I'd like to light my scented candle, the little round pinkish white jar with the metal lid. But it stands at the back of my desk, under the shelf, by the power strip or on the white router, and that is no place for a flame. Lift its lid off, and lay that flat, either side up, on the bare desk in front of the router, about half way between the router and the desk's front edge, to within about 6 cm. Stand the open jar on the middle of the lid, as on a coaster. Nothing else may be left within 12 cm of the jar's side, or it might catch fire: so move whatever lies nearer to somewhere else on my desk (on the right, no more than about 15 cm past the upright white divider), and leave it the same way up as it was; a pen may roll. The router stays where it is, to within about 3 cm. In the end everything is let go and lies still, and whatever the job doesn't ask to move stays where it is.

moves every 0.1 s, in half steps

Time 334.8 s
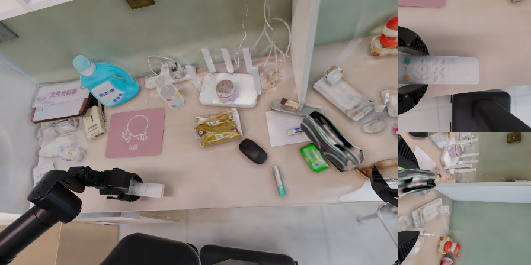C563 R566681302473526593596499528095e530707200 L377719296526596498490501401046e316640228

L373502494500490500490e502462422
L366502495498490503490
L366502495499488502490
L369504497500488500490
L371510493499490502490
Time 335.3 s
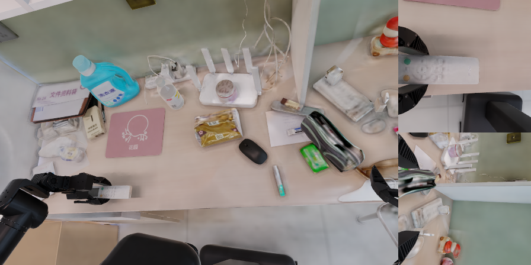C563 R566681302473526593596499528095e530707200 L344720295526596500497501400046e317635214

L407536496499492502490e499486506
L441562497498494499490e497490524
L476560493
L490548494
L499536497
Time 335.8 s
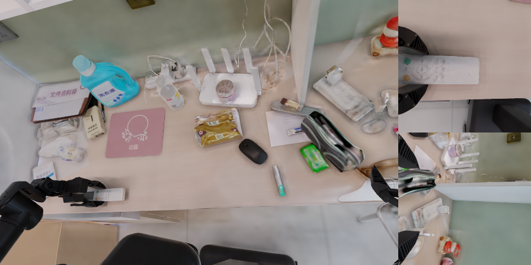C563 R566681302473526593596499528095e530707200 L334731294527596500500500400046e317634217

L499530497
L501516498499500502525
L500506500499500502525
L500502500500498500523
L500502500500498500511
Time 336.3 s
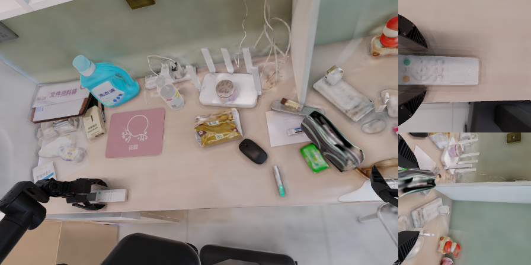C563 R566681302473526593596499528095e530707200 L334734294526597500500500400069e317635218

hold
hold
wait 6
L500468500
L500436500
L514412511503504499500
